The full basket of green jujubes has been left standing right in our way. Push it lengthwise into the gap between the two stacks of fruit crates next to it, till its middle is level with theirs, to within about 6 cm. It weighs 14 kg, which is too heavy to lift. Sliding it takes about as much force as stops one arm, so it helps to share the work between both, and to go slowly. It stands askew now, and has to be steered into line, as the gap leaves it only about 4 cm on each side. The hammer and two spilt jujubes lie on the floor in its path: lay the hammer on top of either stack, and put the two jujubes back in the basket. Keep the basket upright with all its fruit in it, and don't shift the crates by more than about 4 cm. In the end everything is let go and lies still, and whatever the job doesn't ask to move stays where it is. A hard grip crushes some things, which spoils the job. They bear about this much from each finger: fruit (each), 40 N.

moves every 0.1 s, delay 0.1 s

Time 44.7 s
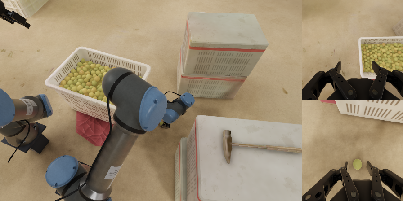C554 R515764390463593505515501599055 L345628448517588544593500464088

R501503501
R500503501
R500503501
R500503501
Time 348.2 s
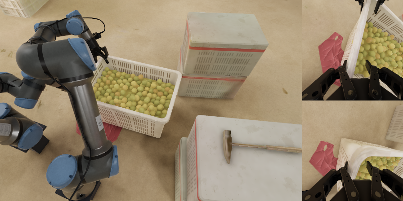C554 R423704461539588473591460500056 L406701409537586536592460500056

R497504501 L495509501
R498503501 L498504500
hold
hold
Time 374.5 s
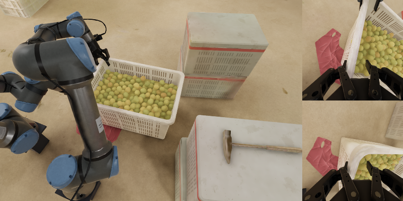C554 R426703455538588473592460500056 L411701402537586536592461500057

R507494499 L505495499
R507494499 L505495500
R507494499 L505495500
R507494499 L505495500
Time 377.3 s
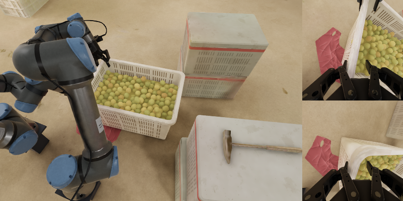C554 R426704453538588472592460501056 L412701401536586535592462501056

R500495505
R499498504
hold
hold
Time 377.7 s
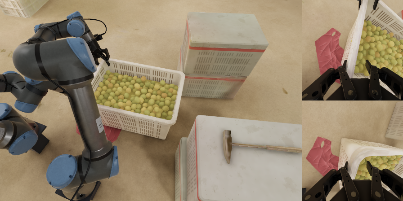C554 R426702455538588473592460500056 L412701401536586536592461501056

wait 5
R500499498 L500500499
R500499497501501499500 L499501499501500498500
R499498496
R499498497 L499501499
R499497497 L499500500
R499498497 L499501499
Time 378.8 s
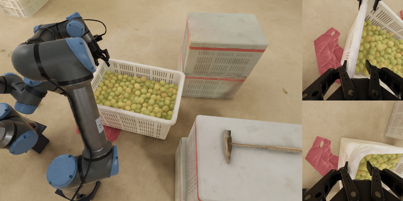C554 R426703453539588473591459499056 L412701400538585536591459500056

R500497498 L500500500
R501498499 L501499500
R503497499 L502498500
R504497499 L502497500
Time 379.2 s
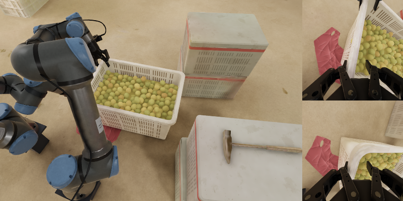C554 R426702453539588473591459500056 L412702400538585536591459500056

R505497499 L502497501
R506496499 L503497501
R506496499 L503496501
R506495499 L503496500
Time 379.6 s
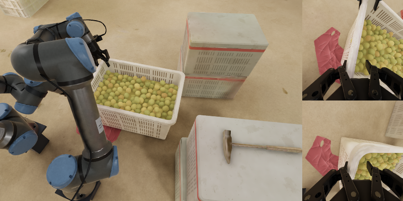C554 R426702453538588473592460500056 L412701400537586536592460501057

R506495499 L503495500
R507494499 L504495500
R507494499 L504494501
R507494499 L504494501
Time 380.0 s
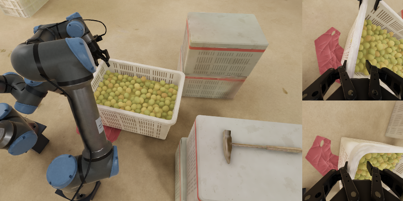C554 R426702452538588473592460500056 L412701400537586536592460501057

R507493499 L505494501
R508493499 L505493501
R508493499 L505493501
R508493499 L505493501
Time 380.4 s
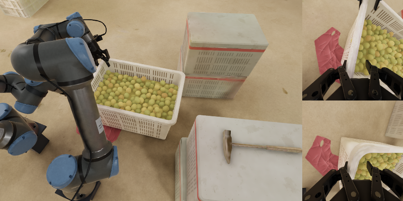C554 R426702452538588473592460500056 L413701400536586536592461501057

R507493499 L505494501
R507494499 L505494500
R507494498 L505495500
R507495498 L505495500
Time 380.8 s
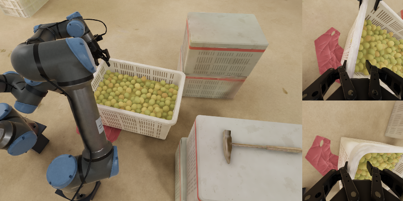C554 R427701452538588473592460500056 L413700400536586536592461501057

R507495498 L505496500
R507495498 L505496499
R507495498 L505496499
R500500500 L500500500500500500500
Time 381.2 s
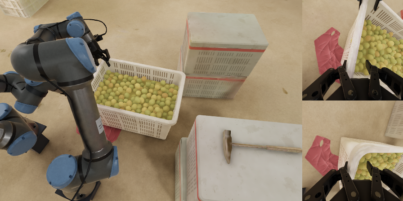C554 R427702452538588473592460499056 L413700399537586536592460501057

R500500500 L500500500
R499497504 L500497501
R496498508 L503497501
R496499508 L500498501
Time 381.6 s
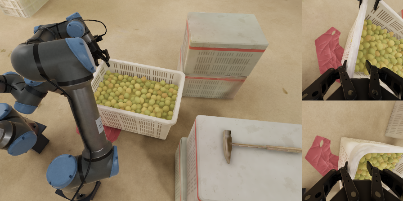C554 R426702453539588473591460499056 L413701399536586536592461501057

R497501503
hold
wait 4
R500499499 L501500501500501499500
R501499498 L501500501501501498500
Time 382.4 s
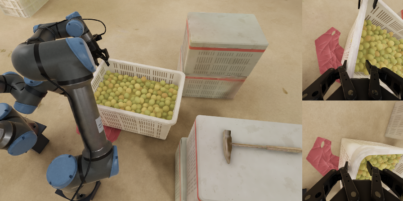C554 R425702454539588473591460499056 L412701399537586536592461501057

R502499497 L500501501
R502499496 L500502501
R502498496 L500503501
R503498496 L499503501
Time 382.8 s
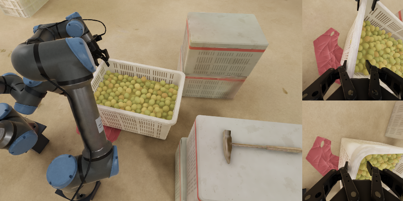C554 R426702453539588473591459499056 L413701400538585537591459500056

R503498497 L500502500
R504498498 L500501499
R504497499 L501500499
R505497499 L502499499
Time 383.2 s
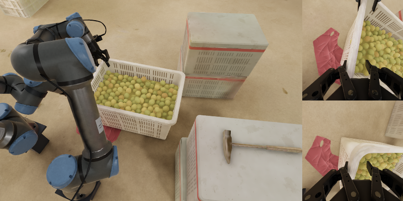C554 R426702452539588473591460499056 L413701400538585537591459500056

R505497499 L503499500
R506497499 L503498500
R506496499 L503497499
R506496499 L503497499
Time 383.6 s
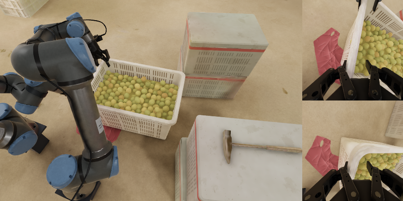C554 R426702452538588473592460500056 L413701400538585536592460500057

R507495499 L504496499
R507494499 L504496499
R507494499 L505495499
R508494499 L505495499
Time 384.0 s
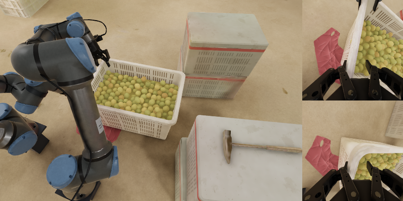C554 R427702452538588473592460500056 L413701400537585536592460500057

R508494499 L505495499
R508494499 L505495500
R508494499 L505495499
R508494499 L505495499
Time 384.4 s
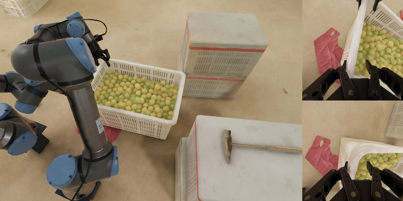C554 R427702452538588473592460500056 L413700400537585536592460500057

R508494499 L505495499
R507495499 L505496499
R507495499 L505496499
R507495499 L504496499
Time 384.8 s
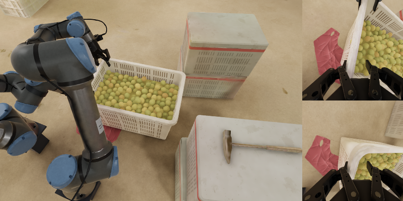C554 R427701452538588473592460500056 L414700400537585536592460500057

R507496498 L505497499
R507496498 L505497498
R507496498 L505497498
R507495498 L505496498
R507496498 L505497498
R507496498 L505497498
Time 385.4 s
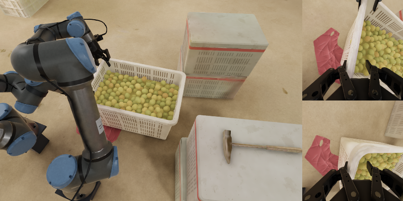C554 R427701452538588473592460500056 L414700399537585537592460500057

R507496498 L505497498
R507496498 L505497498
R507496498 L505497498
R507496498 L505498498
R500500500 L500500500500500500500
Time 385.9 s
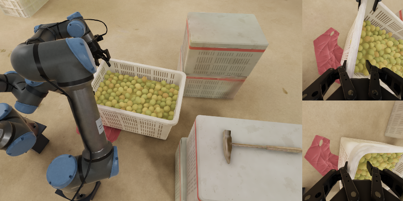C554 R427702452538588473592460500056 L414700399537585537592460500057

R500500500500500500500 L500500500
R500497504 L502498499
R498501504 L498500499
R499500503 L496501503
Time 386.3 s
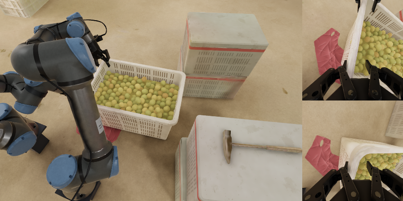C554 R427702452538588473592460500056 L413700399537585537592460500056

L496501504
L496502503
L499502499
L499502499
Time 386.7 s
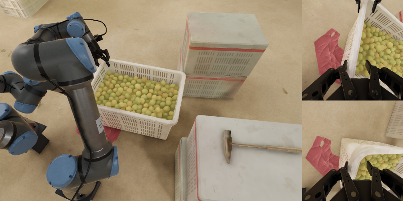C554 R426702453538588473592460500056 L413700400537585537592460500056

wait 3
R501500499 L500502498
R501500498500499499500 L501503497499500499500
R501500497 L501504497
R501498497 L501504497
R501498498 L501503498
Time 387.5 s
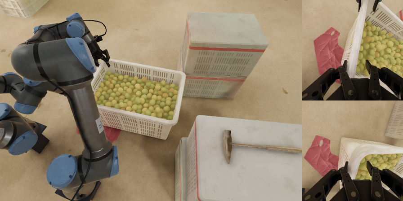C554 R427703452539588473591459500056 L413701399538585536591459500056

R501498498 L502503497
R502498498 L502501498
R503498499 L502500499
R504498499 L502498500
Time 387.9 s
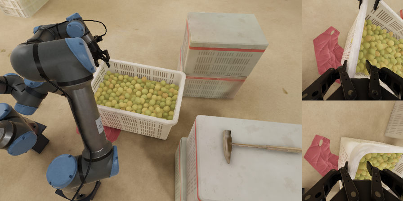C554 R427702452539588473591459500056 L413702399538585536591459501056

R505498499 L503497500
R506497499 L503497500
R507497499 L503498500
R507497499 L503498500
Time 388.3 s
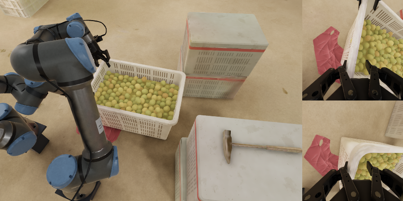C554 R427702451539588473592460501056 L414701399538585536591460501056

R507496499 L503497500
R507495499 L503496500
R508495499 L504496500
R508494499 L504495500
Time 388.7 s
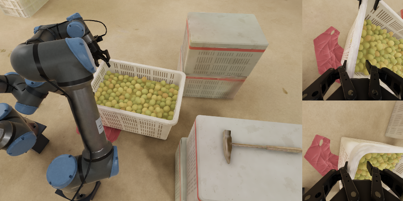C554 R427702451539588473592460501056 L414701399537586536592460501057

R508494499 L504495500
R509493499 L504494500
R509493499 L505494500
R509493499 L505494500
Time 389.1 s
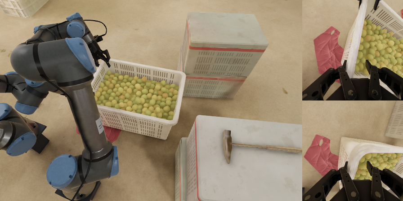C554 R427702451539588473592460501056 L414701398537586536592460501057

R509493499 L505494500
R509494498 L505494500
R509494498 L505495499
R509494498 L505495499
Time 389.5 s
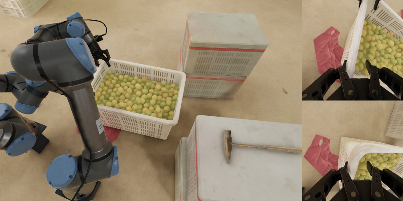C554 R427702451539588473592460501056 L414701398537586536592460501057

R508495498 L505496499
R509495498 L505496499
R509495498 L505496499
R509495498 L505496499
R509495498 L505496499
R509495498 L505496499
R509495497 L506496498
R509495497 L505496498
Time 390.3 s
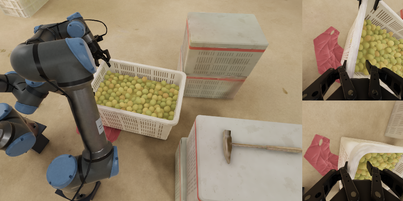C554 R428702451538588473592460501057 L415700398537586536592460501057

R509495497 L505496498
R509494498 L505495499
R509495498 L505496499
R509495498 L505496499
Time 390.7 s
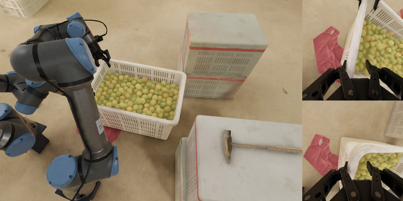C554 R428702451538588473592460500057 L415700398537586536592460501057

R509495498 L505496499
R509495498 L505495499
R509495498 L506495499
R509495498 L505496499
R509495498 L505496499
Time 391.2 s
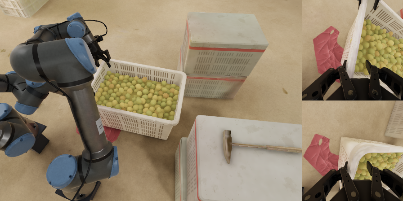C554 R428702450538588473592460501056 L415700397536586536592461501057

R509495498 L506496499
R509495497 L506496499
R509495497 L506496498
R509495497 L506496498
R500500500 L500500500500500500500
R500500500500500500500 L500500500
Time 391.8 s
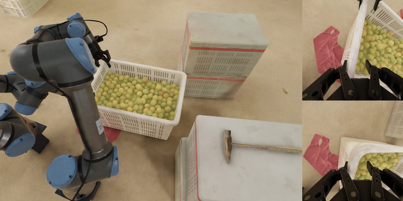C554 R428702450539588473592460501056 L415700397536586536592461501058

R500497504 L497500500
R499499504 L497500504
R499499503 L496500504
L498500503
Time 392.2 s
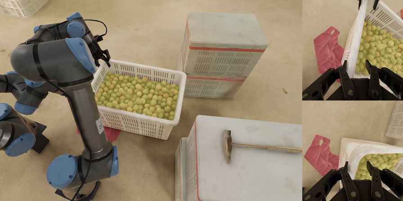C554 R427702451538588474592460501056 L414700398536586536592461501056

hold
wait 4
R501500499 L501501499500501499500
R501500498501500499500 L502502498
R501499498 L502503498
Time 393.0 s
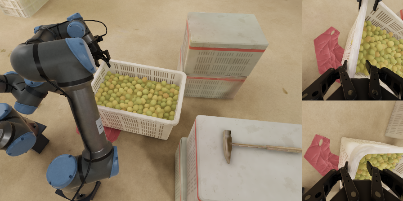C554 R427702451539588473592460501056 L414700398537586536592460501056

R501498498 L502503498
R502498499 L502501499
R503499499 L502500499
R504498499 L502498500
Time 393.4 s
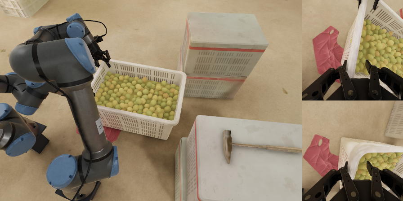C554 R428702450539588474591460500056 L415701398537586536592460500056

R505498499 L502498500
R506498499 L503498500
R507497499 L503497500
R507497499 L503497500
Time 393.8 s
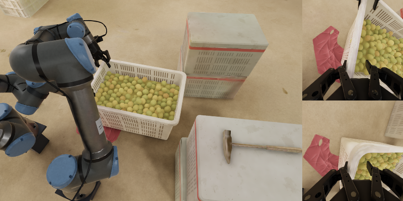C554 R428702450539589474592460500056 L415701398537586536592460501057

R507496499 L504496500
R507496499 L504496500
R508495498 L504495499
R508495499 L504494500
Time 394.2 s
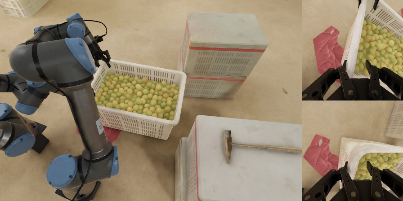C554 R428702450539589474592460500056 L415701398536586536592461501057

R508494499 L505494500
R508494499 L505494500
R509494499 L505494500
R509494499 L505494500
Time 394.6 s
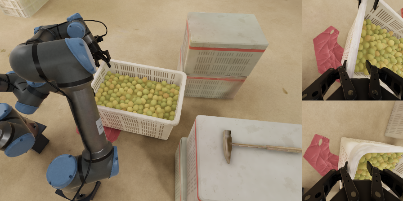C554 R428702450539589474592460500056 L415701397536586535592461501057

R508494499 L505494500
R508495499 L505495500
R508495499 L505495500
R508495499 L505495500
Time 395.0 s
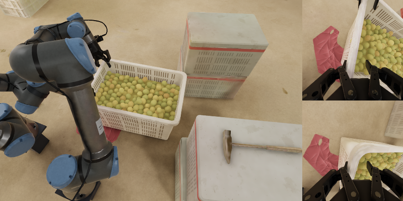C554 R428701450538589474592460500056 L416700397536586536592461501057

R508495498 L505495499
R508496498 L505496499
R508496498 L505496499
R508496499 L504496500
R508496498 L504496499
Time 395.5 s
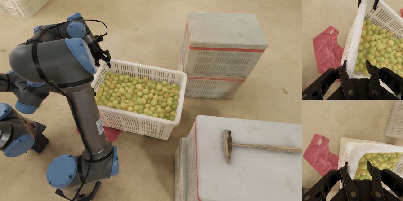C554 R429701450538589474592460500057 L416700397536586536592461501057

R508496498 L505496499
R508496498 L505496499
R508496498 L505496499
R508496498 L505496499
R508496498 L505496499
R500500500500500500500 L500500500500500500500
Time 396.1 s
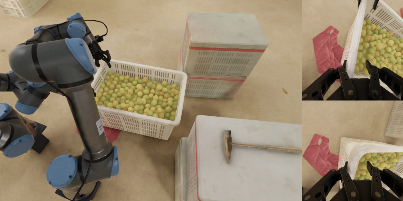C554 R428702450539589474592460500056 L416700396536586535592461501057

R500500500 L500500500
L499498504
R497501505 L499498504
R498500505 L497500503
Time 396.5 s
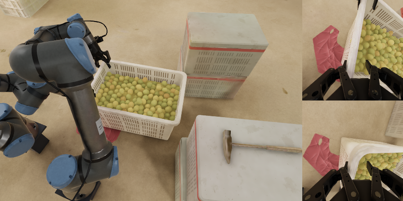C554 R428702450538589474592460500056 L416701397536586536592461501056

R498500504
hold
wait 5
R501500498499500499500 L500501499
R501499496 L501502498500501499500
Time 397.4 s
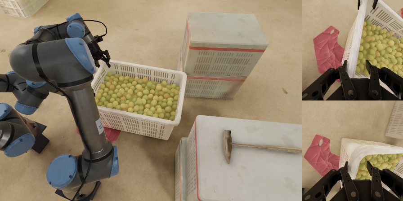C554 R427702451538589474592460500056 L415701397536586536592461501056

R502499495 L501502498
R502499495 L501503498
R502498497 L501501499
R503498498 L502500499
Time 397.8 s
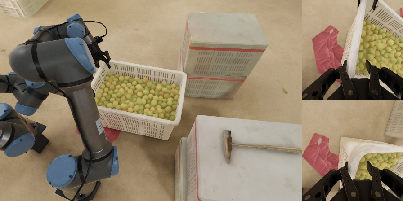C554 R428702449539588473591459501056 L415701396537586535592460500056

R504498499 L503498499
R505498499 L503498500
R505497499 L503498500
R506497499 L503498500
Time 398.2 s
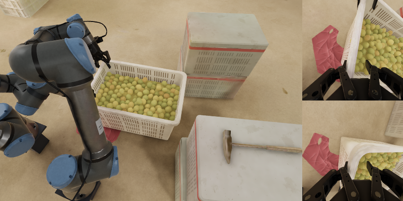C554 R428702449539588473592460501056 L416701396537586535592460500056

R507496499 L503497500
R507496499 L504496500
R507495499 L504496499
R508495499 L504495499
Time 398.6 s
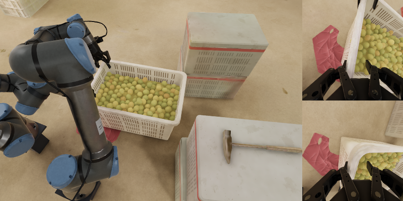C554 R428702449539588473592460501056 L416701396536586535592461501057

R508494499 L505495499
R508494499 L505494500
R500500500 L500500500500500500500
R500500500 L500500500
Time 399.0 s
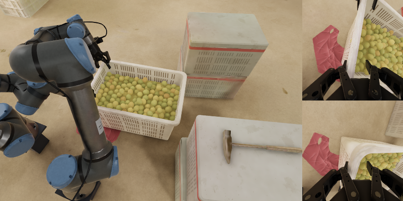C554 R428703449539588473592460501056 L416701396536586535592461501057

L499502501
L497505500
L497505500
L498503500
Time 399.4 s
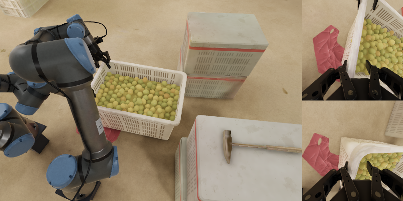C554 R428703449539588473591459501056 L415702396536586535592461501056

hold
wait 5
R500498500 L500499500501500498500
R501497500 L501498499502500497500
R501497500 L501498499
